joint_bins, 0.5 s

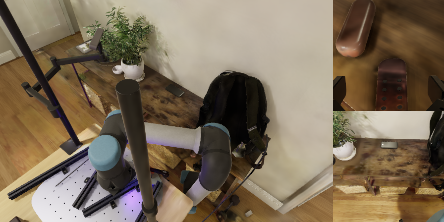R joints -239 4 97 -188 -44 -92, 498 -217 79, 61 40 -69, 54 -84 -1, 85. Camera -146 -414 1378, 50 41 -76, 63 -78 0

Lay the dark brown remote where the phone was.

128 128 128 125 127 128 254
